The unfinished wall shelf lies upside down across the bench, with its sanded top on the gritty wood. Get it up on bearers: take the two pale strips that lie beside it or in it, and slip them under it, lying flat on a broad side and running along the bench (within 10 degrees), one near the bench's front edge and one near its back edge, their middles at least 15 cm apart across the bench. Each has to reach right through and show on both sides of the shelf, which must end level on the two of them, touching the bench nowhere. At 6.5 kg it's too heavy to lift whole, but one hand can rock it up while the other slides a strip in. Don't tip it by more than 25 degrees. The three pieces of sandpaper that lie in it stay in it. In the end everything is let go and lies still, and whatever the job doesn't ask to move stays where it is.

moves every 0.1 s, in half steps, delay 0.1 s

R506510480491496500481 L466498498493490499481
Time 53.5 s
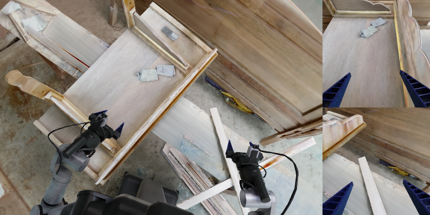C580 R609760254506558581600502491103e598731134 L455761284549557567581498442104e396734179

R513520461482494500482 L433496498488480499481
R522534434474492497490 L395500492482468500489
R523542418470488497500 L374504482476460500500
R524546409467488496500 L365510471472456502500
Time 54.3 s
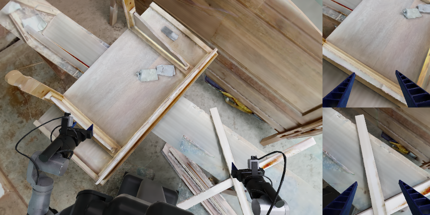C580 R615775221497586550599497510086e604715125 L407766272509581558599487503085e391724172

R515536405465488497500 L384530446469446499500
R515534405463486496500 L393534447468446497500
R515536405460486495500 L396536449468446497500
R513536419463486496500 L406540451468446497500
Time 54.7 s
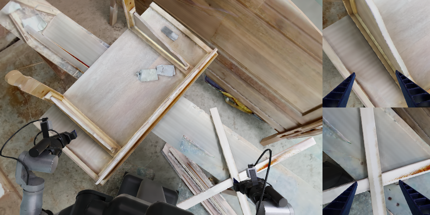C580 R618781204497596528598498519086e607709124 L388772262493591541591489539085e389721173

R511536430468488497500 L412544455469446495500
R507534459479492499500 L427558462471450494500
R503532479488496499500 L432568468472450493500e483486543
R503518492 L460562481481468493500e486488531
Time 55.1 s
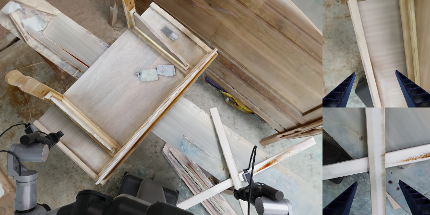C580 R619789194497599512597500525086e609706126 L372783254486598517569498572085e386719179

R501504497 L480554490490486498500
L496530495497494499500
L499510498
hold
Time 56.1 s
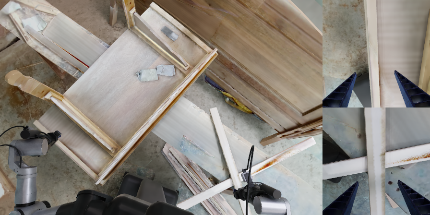C580 R619792194497599512597499526077e609708127 L369794253486598512564499576076e386720183

R499542503 L500558496
R500536500498502501478 L501546497499500498477
R498528501498500501478 L500534496499498498478
R501514502500500500460 L499516498500500500460
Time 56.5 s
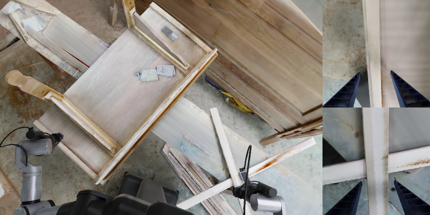C580 R620799194497599512597500526056e608711127 L369804252487598512564500577054e388724183

R500506500500500500460 L502506499500500500460
R500500500500500500460 L500502500500500500460
R500500500500500500464 L504500503500500500473
R500502500500500500464 L504500503500500500472
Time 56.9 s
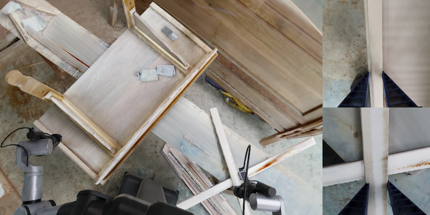C580 R620799194497599512597500526037e608712128 L368804252486598511564500577028e388724183

R500500500500500500464 L504500503500500500472
L504500503
L504500503
R495488504500496500490 L504494503
R493476508500490500490 L504486503498500501490
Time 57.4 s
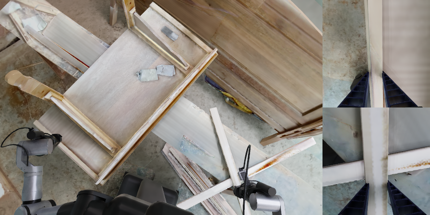C580 R619799194497599512596500526037e608711128 L368804252486598511564500577028e388724184

R484474517502478499490 L504468503495500503490
R477478522503470501490 L504456503493502503490
R472486524501466502490 L502438510494502507490
R473490526500464500490 L499426516495502509490
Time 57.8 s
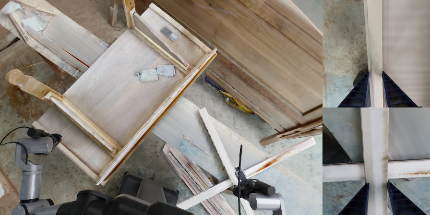C580 R615795198494599512590499544037e609710130 L370797251484599505563506577028e386721186

R468496526500462500490 L500424518495502509490
R468500526501462502490 L500426520494502510490
R470504525501464502490 L502432519494502507490e472436531
R472508524500464500490 L502440519496502506490e472428529
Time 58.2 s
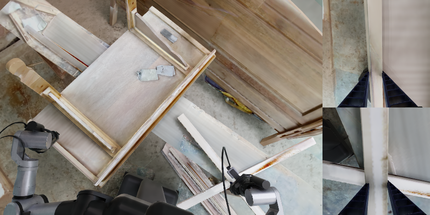C580 R609795204491599511574499567037e611711135 L370784252480598498562514577028e382714190

R474512521500468500490 L499458516498504505490
R478514519500474500490 L500470513
R486520513498482501490 L499480512
R491522509498488501490 L499488512e488456508
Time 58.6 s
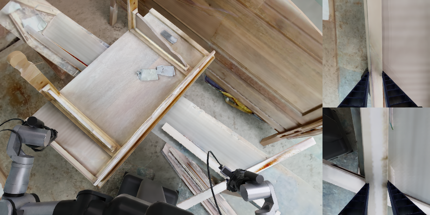C580 R605798208489599509559500581037e611714139 L370779253479598497563516576028e379706193

R496514502 L498492510e490458507
R498504501 L497492508
L498492510
L498492510
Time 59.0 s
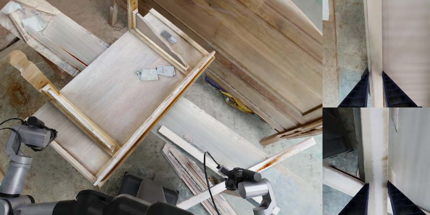C580 R604799208489599508558500582037e611715141 L370779253478598497563516576028e378702194

L499494507
L499494507
L499496507
L500498504
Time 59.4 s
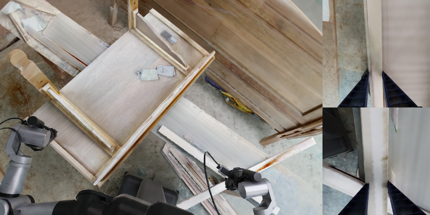C580 R604799208489599508558500582037e611715141 L370778253478597497563516576028e378702194

hold
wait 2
R486500509
R474502519
R450502535501498502490
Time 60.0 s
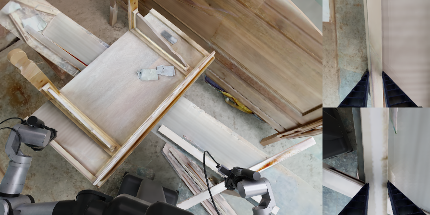C580 R602800210489599508558500581037e610717144 L370778254478597498563516576028e378702194

R437502545
R420502560
R410502567503496501490
R402502568
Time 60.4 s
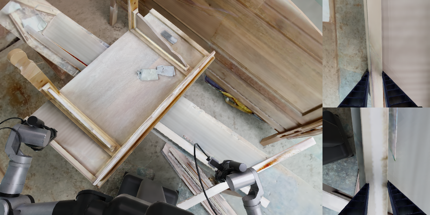C580 R587801221488599509557500582037e607725155 L370778254478597498563516576028e378702194

R405502565
R405502567
R405502567e464518592
R405502567e462508593
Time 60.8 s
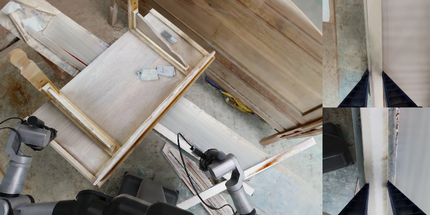C580 R564801237487599509557500582037e597733174 L370778254478597498563516576028e378702194

R408500568
R407500566
R409502565
R417504559501500502490
